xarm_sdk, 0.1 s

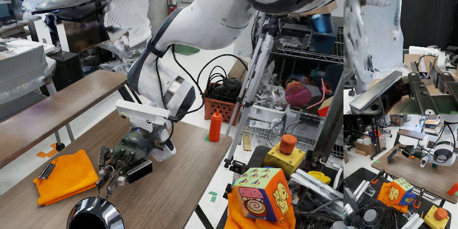R 545 144 131, -17 98 -2, 98 17 1, 23. Camera 225 402 563, 44 -71 -55, -85 -53 0
arm.set_servo_cartesian([544.6, 144.4, 131.3, 152.9, -88.8, 127.1])
arm.set_gripper_position(220)

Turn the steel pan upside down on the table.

arm.set_servo_cartesian([550.0, 111.7, 102.5, 183.8, -85.6, 95.7])
arm.set_gripper_position(3)
